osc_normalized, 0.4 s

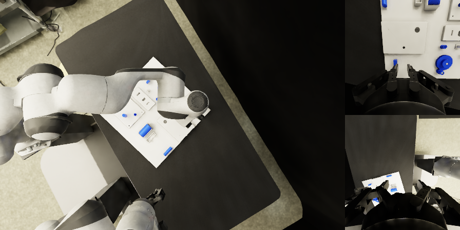R 337 -241 315, 1 1 -100, -100 0 -1, 85. L 659 -49 68, 0 -1 -100, -27 96 0, 29. Camera 546 -74 1176, 3 4 -100, 85 -52 0

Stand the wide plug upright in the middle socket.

[0.000, 0.000, 0.000, 0.000, 0.000, 0.000, -1.00, 0.004, -0.088, -0.037, 0.000, 0.000, 0.000, 0.33]
